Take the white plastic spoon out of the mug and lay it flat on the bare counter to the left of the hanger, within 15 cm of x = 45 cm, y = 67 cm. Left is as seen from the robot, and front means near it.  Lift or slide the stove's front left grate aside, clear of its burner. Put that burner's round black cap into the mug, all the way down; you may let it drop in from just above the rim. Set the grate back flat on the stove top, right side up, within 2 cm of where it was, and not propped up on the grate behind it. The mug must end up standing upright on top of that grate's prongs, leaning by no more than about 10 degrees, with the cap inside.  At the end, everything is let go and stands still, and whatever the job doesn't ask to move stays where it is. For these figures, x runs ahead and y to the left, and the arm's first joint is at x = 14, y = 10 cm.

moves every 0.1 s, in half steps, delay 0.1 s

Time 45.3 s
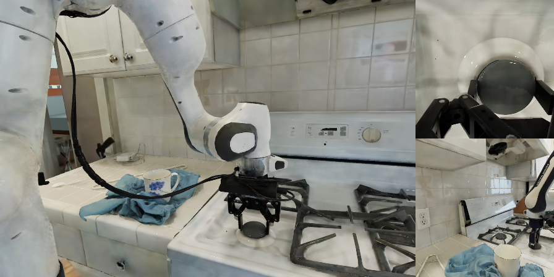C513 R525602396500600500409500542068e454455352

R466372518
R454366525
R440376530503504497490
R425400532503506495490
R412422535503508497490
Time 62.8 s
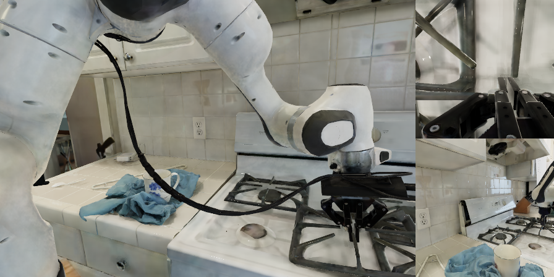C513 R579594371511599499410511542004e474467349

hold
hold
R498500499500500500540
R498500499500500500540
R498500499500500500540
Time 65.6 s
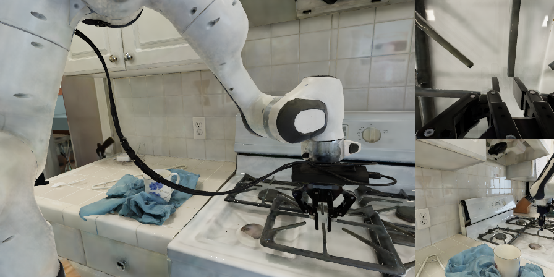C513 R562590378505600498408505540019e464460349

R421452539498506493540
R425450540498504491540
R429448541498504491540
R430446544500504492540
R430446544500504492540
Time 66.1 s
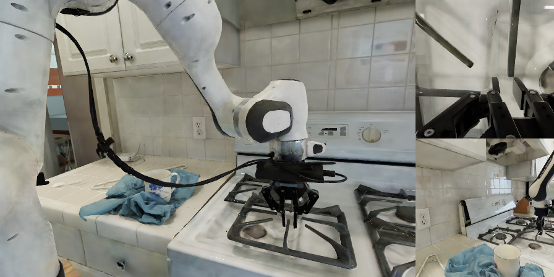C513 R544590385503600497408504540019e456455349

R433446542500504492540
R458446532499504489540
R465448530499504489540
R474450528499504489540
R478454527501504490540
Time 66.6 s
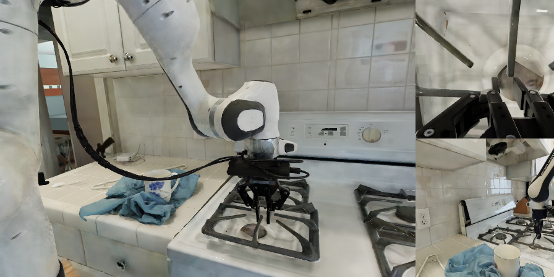C513 R530590390502600497408503540019e449451348

R489454526501504490540
R498460522501504490540
R507466520501504488540
R514468518501504488540
R516470519501504490540
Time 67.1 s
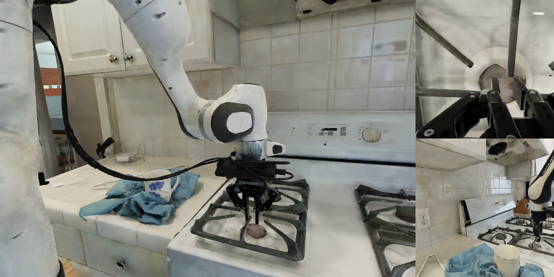C513 R524592392502600497408503540019e446450348

R516470519501504490540
R519472522501504490540
R519474524501504490540
R523472523501504490540
R525470523501504490540
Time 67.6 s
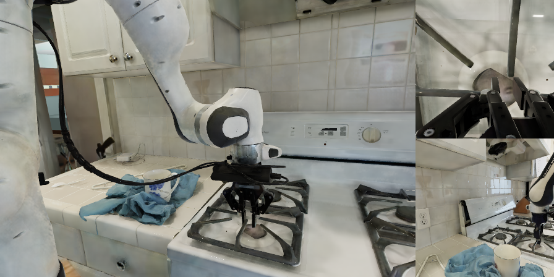C513 R521594392502600497409503540019e446451348

R529466522501504490540
R532464521501502490540
R532464521501502490540
R532464521501502490540
R528464520500504492540
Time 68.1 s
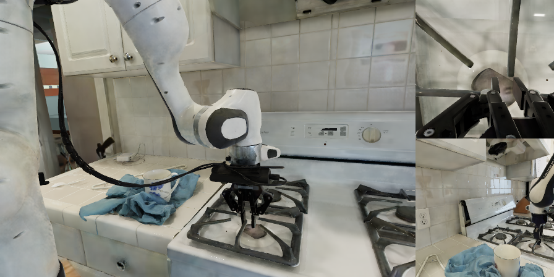C513 R522594393504600497409505540019e446450348

R521468516500504494540
R512478507499502498540
R502488499498500499540
R494498492497500503540
R492504492497500503540
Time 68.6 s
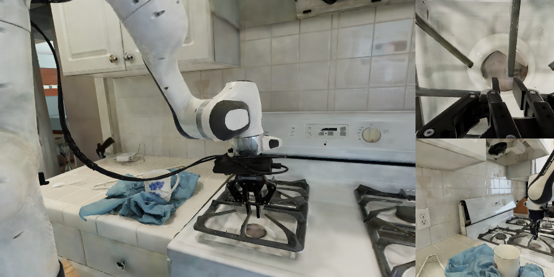C513 R526589396508600498409508542019e445450348

R493504494499500504540
R497504497499500502540
R501502498500500500540
R500502500500500500540
R502502501500500500540
R502512499500500500540
R502524499501500498540
R502534499501500498540
R503540497501500498540
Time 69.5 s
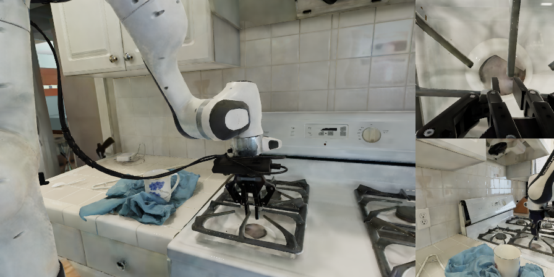C513 R524590394506600496409507542019e446450348

R504540499501500498540
R506532500501500496540
R508528500501500496540
R510526501501500496540
R511528499501500496540
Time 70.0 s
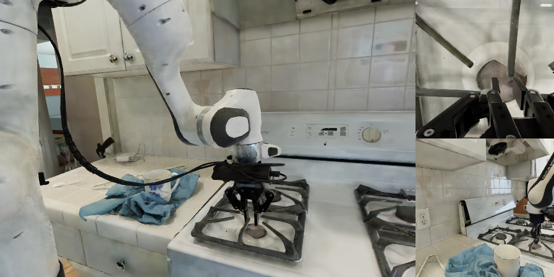C513 R524594394505600495409507541019e448451349

R511530499502500494540
R511526499503500495540
R509520498503500497540
R507516498503500497540
R507512498503500497540
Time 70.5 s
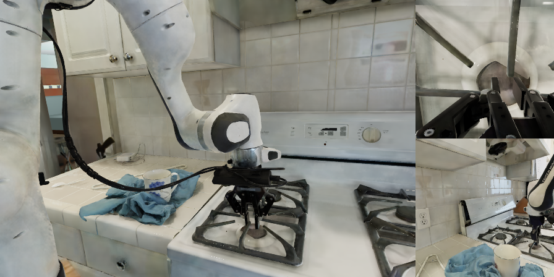C513 R524597394506600495409508541019e450452350

R506510500503500497540
R506512500503500497540
R505510497501500498540
R501510496501500498540
R501508498500500500540
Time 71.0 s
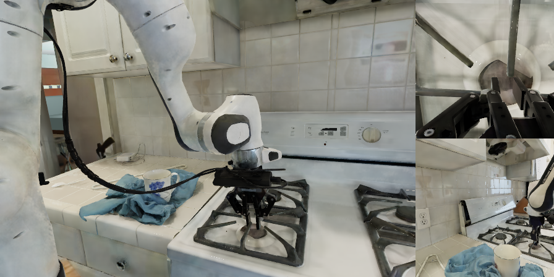C513 R525597394508600496409508542019e450453350

R499508498500500500540
R497508497500500500540
R497508497499500502540
R497508497499500502486
R497508497498500501486
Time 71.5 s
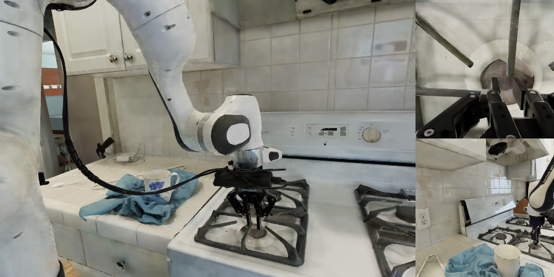C513 R526597395508600497410509542019e450453350

R497508497498500501486
R497508497
R497508497
R497508497
R497508497
R494508500
R493506504
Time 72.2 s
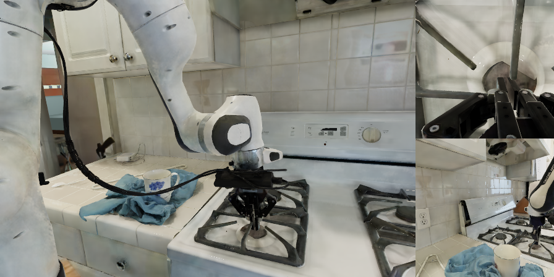C513 R526597394508600496409509541005e450453350

R500500500
R500500500
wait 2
R502470501
R502440501
R493404502502502501496
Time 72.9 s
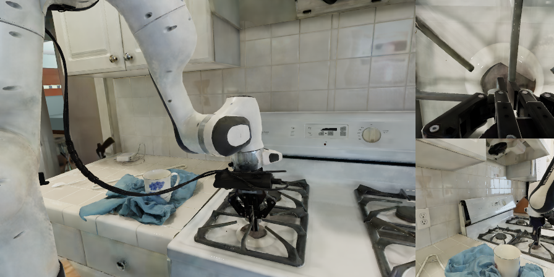C513 R526598394508600496409509542005e450452350

R482372506501504502514
R454376517505510505507
R431392527506516508507
R412416535510520511504
R401434536509522513505
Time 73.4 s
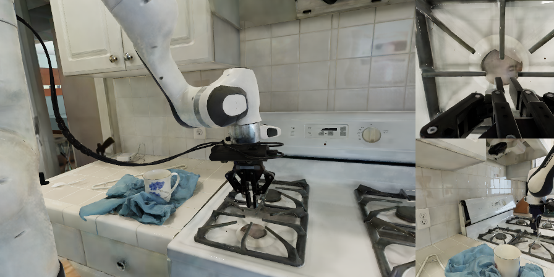C513 R522579397507600497412508547012e438448344

R398444535508524515508
R398446533508524515500
R400444533509524513508
R401444531509524513500
R398446533510522511513
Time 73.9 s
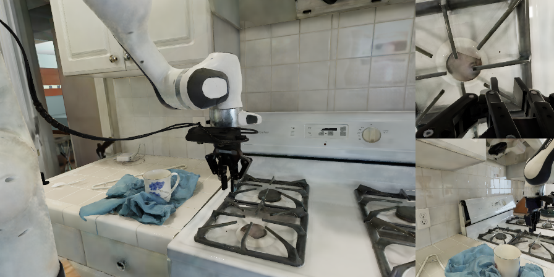C513 R509572403500600500419500559023e429445340

R398450533510520511509
R396456534508518510508
R394460534508516510500
R394466534506514508500
R394470534506512508500
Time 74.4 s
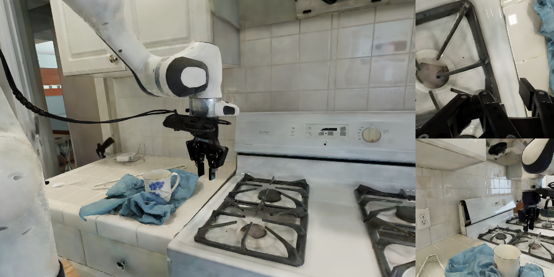C513 R493565411496600504427494568034e421444335

R394476534505510505500
R396480532505508505500
R420484520503506505500
R427488518
R434490515
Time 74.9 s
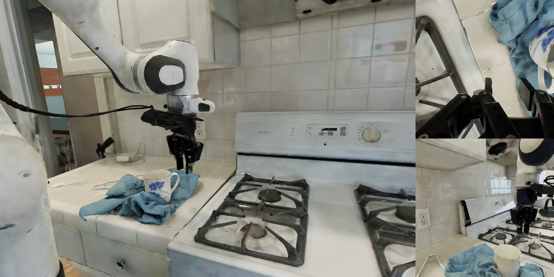C513 R477563418494600507430491571034e414444331

R436492516
R445492512
R452492510
R459492508
R461492506
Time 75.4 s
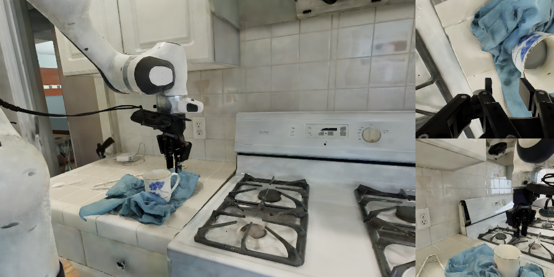C513 R470563421494600506430491571034e412445330

R463492507
R463492507
R463492507
R465494507
R468494504
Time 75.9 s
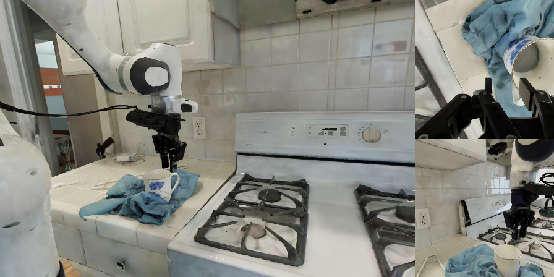C513 R466563423494600506430491571034e412445330

R475492502
R480492499
R484492498
R484492498
R484492498
R484492498
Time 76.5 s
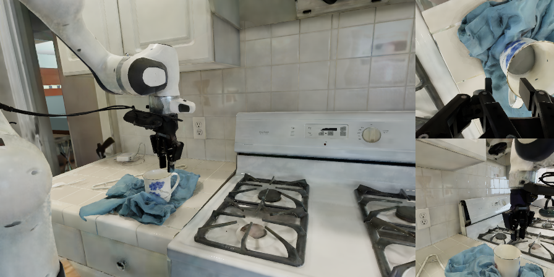C513 R465563424493600506431491572034e411445329

R486492498
R493494496
R497496495
R501500496
R503500497
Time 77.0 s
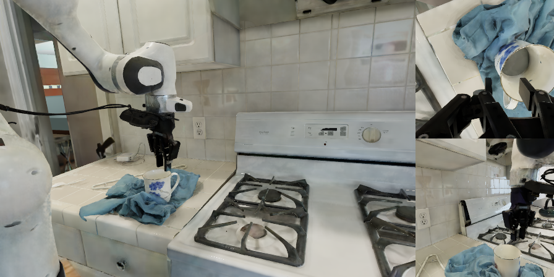C513 R462562424493599508431490572034e409445328

R504502499
R504502499
hold
hold
hold
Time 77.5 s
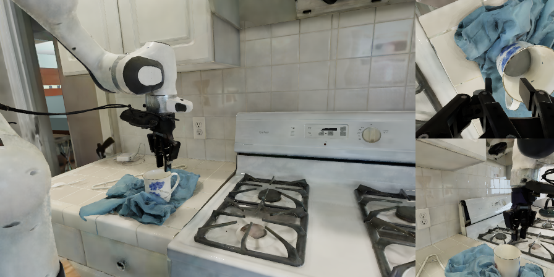C513 R463562423493599507432490572034e409445328

hold
hold
hold
hold
hold
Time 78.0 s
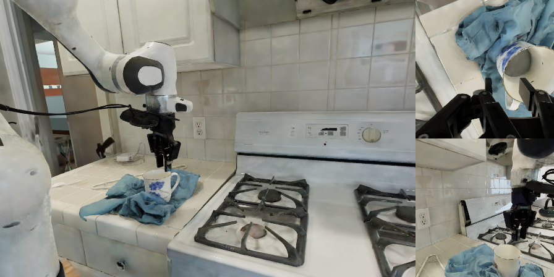C513 R463562423493599507431490572034e409445328

hold
hold
R501500504
R501498504
hold
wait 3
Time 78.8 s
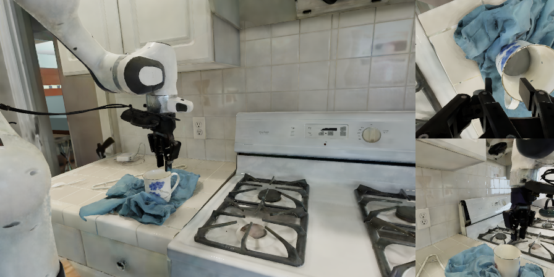C513 R463562423492599507431490571034e410445329

hold
R498520501
R497540503
R497554505
R498560506
R498558506
R499542502
R499534502
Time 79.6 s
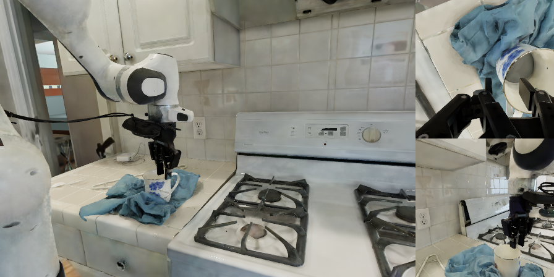C513 R462570424491599506431489571034e414444333

R501528502503500495500
R499526502503500495500
R500528500503500495500
R500528500503502495500
R501528498503502495500
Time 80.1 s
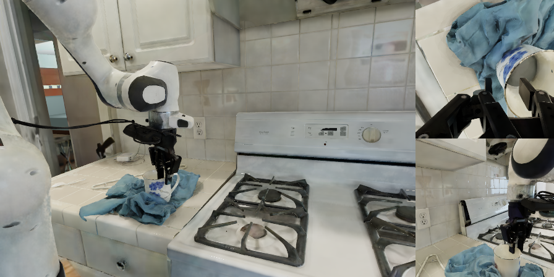C513 R462574425491599506431489571034e416444336

R501524498
R501518498
R501512498
R501508498
R501506498
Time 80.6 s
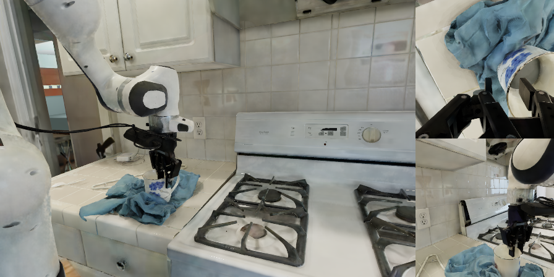C513 R462576425491599506431489571034e417444337

R499506496503502497467
R499502496502502499467
R499500498501502498470
R498496499501500498479
R498494499501500498489
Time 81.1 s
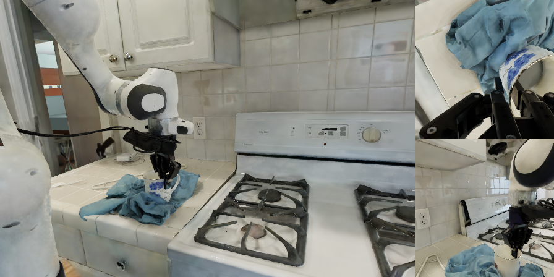C513 R462577425493599507431490571009e417444337

R499496498500500500494
R499498498500500500495
R499498498500500500495
hold
hold
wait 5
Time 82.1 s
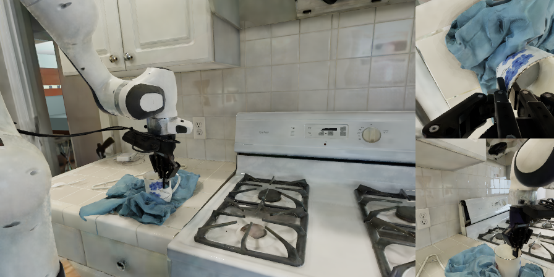C513 R462577425493599508431490571006e416444337

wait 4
R501472502
R501448502
R499420502
R501398502
R516392496500498500495
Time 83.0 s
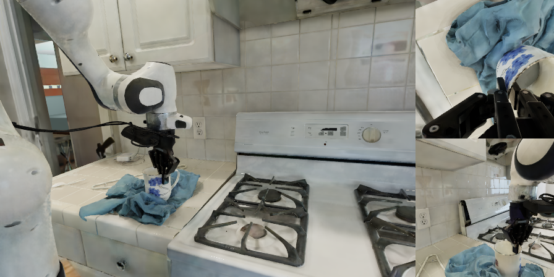C513 R461570425493599508431489571006e413445333

R529396491500494500495
R553428479499486502495
R574458470498478501495
R590484466498474501495
R599498464497472503495
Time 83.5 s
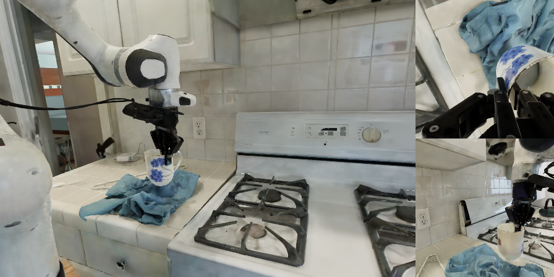C513 R468557421493599509427488568006e410445326

R602502465497472503495
R604504468497472503495
R603506470497472503495
R603508470497472503495
R603510470495472503495
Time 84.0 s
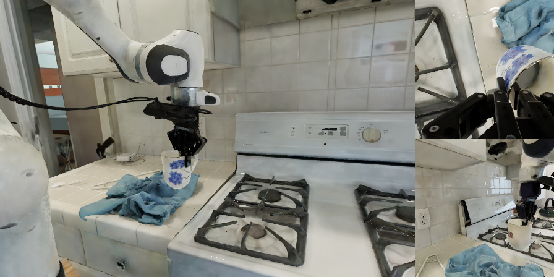C513 R484558414491599509419487557006e415444328

R606510468495474503495
R606512468495474503495
R606514466495476503495
R606516466495476503495
R607518464495478505495
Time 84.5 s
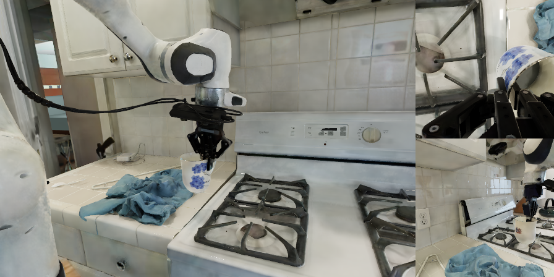C513 R499559408490599508413487548006e422444333

R605520464497478505495
R607520464497480505495
R607522464495480503495
R605522464495480503495
R579518474495482503495
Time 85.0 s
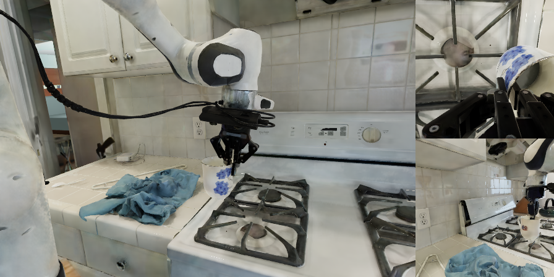C513 R515561402489599508410486540006e431445338

R573518476495484505495
R566516478495484505495
R566516478497486503495
R557514480497486503495
R551514478497488503495
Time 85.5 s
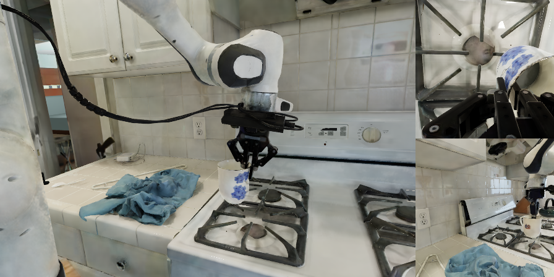C513 R525563398488599507408486536006e437447342

R544514481497488503495
R541512484497490503495
R539512486497490503495
R537512485497490503495
R535512485497490503495
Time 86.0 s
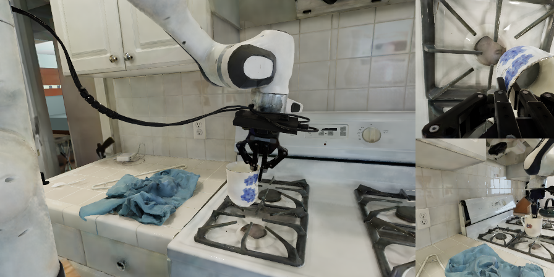C513 R529564397488599506407486534006e440448343

R535512485497490505495
R531512485497490505495
R526512488497490503495
R521510491497492503495
R517510492497492503495
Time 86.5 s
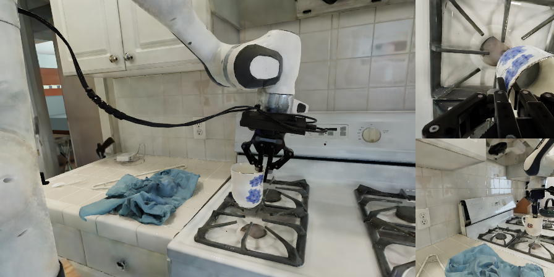C513 R532564396487599506406486533006e442448344

R517510492497492503495
R517510492497492503495
R517510492497494503495
R512508495
R506504500
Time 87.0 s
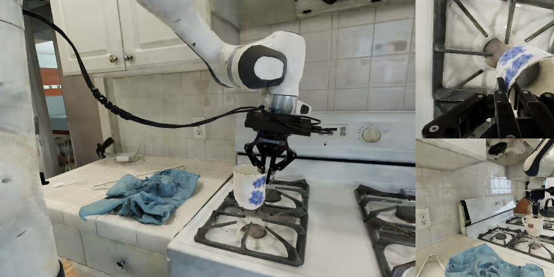C513 R534565394486599505406485530006e444449345

hold
R497498503
R495496503
R496496499
R497496497
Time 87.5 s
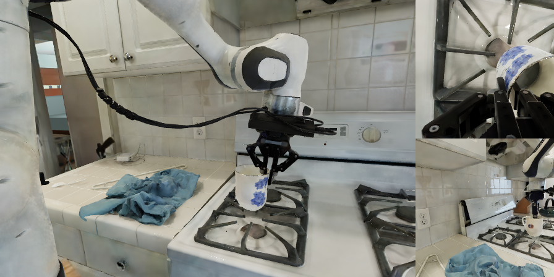C513 R534566395485599504406485529006e446450346

R497496497
R497496497
R496496499
R496496499
R496498499
R496498499
R496500499
R496500499
R496502499
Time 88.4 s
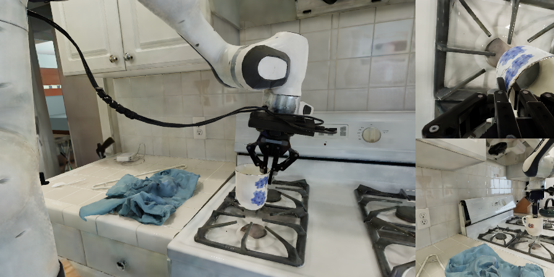C513 R534565395485599504406485529006e445450346

R496502499
R496502499
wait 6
R502512501
R504520501
R504520501
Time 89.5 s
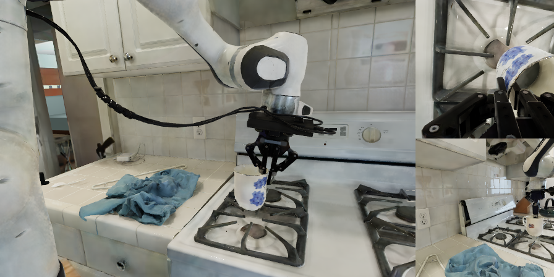C513 R533566394485599504406485530006e445450345

R508524502
R510528503
R512530503
R514532504
R515534506
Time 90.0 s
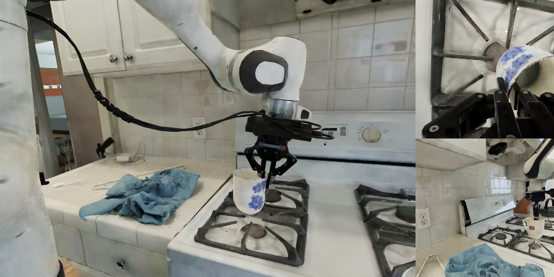C513 R532568394485599504406485530006e445450346

R515534506
R515528506
R515522506
R513516506
R512514507
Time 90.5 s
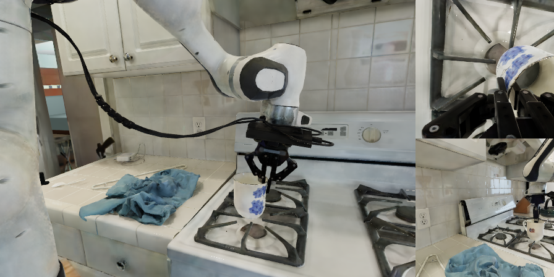C513 R533571394485599503406485530006e447450346

R512512507
R512512507
R511512507
R509508505
R507506504
